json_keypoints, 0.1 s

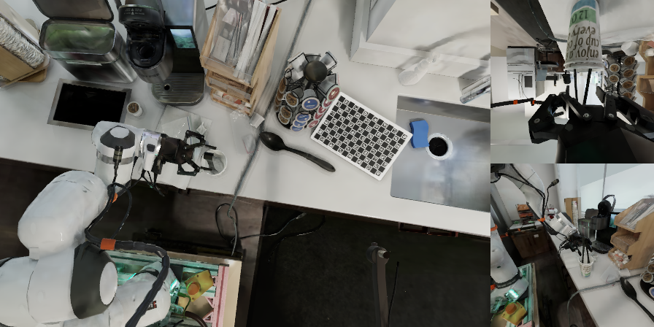R 439 -163 171, -5 -96 -26, 100 -5 0, 67. Camera 276 -288 1127, 17 2 -99, 13 -99 0
{"arm": {"points": [445.3, -47.7, 202.5, 395.9, -161.0, 170.5, 482.6, -165.6, 171.0]}}

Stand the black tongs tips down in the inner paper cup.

{"arm": {"points": [445.1, -33.7, 219.2, 394.4, -147.0, 187.9, 483.2, -151.7, 187.7]}}
